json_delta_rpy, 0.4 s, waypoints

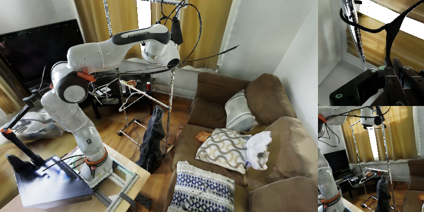R 637 -36 1058, 66 70 29, 44 -5 -90, 6. Camera -196 -585 1303, 62 40 -68, 54 -84 0

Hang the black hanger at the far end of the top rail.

{"arm": {"position": {"x": -5.4, "y": 3.4, "z": -7.9}, "rotation": {"roll": -0.5, "pitch": -1.3, "yaw": 0.3}, "grip": 0.00}}
